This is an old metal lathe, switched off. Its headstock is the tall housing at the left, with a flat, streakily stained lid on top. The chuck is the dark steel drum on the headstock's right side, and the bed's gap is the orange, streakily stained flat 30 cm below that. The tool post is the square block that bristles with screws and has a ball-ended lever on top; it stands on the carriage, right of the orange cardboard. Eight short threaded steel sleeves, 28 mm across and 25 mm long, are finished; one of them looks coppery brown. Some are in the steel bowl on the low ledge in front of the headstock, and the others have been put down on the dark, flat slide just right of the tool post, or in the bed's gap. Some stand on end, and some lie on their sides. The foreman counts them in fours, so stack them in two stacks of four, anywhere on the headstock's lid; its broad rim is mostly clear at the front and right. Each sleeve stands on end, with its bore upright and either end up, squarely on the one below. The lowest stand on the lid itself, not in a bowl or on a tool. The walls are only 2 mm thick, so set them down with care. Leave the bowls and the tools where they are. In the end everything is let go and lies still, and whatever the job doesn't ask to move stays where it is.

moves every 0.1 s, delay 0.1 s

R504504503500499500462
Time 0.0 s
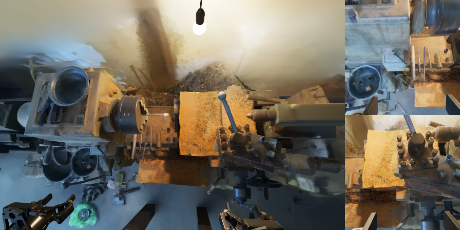C576 R538657211501587550600500497087 L381660212499588547600502499087

R509507506500498500462
R521518515500495500462
R532528523500493500490
R547540534500490500470
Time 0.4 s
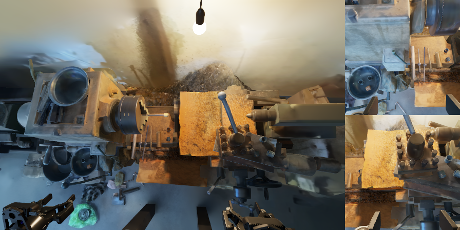C576 R541659213500587550600500500063 L381660212499588547600502499087

R559550542501487500486
R569557548501485501500
R575562551501484501500
R578565553502483501500
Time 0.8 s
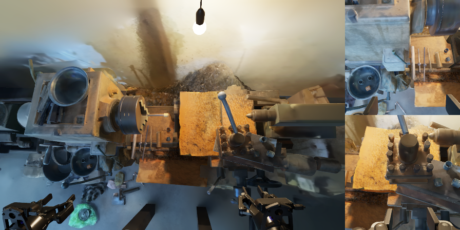C576 R555671223494587550599500511049 L381660212499588547600502499087

R579566553502483501500
R579567554503483500500
R578566555503483500500
R575568557504483500500
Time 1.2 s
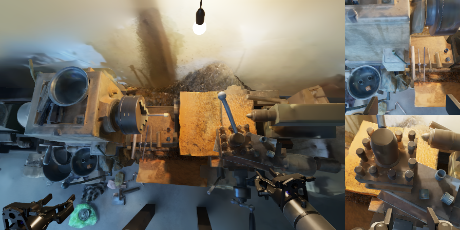C576 R571685235488586549597501523049 L381660212499588547600502499087

R572569558504484501500
R558568557503486501500
R544565555503489501500
R527553545502493500500
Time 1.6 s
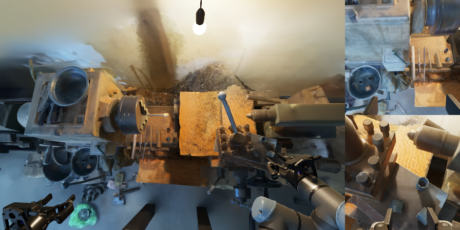C576 R587701249480585550593501536049 L381660212499588547600502499087

R514542536501495500500
R506527524
R502516515
R500508509
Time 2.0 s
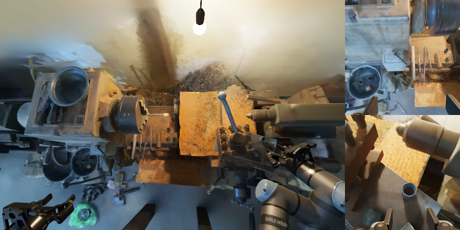C576 R592712258478584549592500540049 L381660212499588547600502499087

R500504505
R500501503
hold
hold
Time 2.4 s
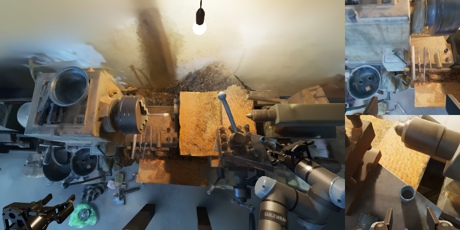C576 R592714260477584549591500541049 L381660212499588547600502499087

R500498498
R500499498
R500499498
R500499498
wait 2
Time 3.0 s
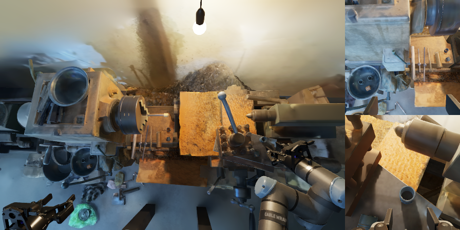C576 R592714260478584549591500541049 L381660212499588547600502499087

hold
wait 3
R499504504
R497507507
R494515514
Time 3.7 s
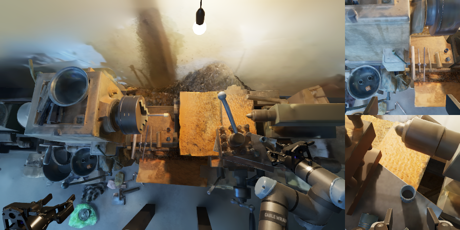C576 R592714260478584549591500541049 L381660212499588547600502499087

R490522520
R489525522
R489525523
R491522520
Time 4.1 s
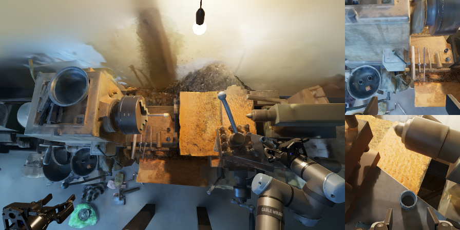C576 R590718263478584549591500541049 L381660212499588547600502499087

R493518517
R495514513
R496510511
R497507508501501500490
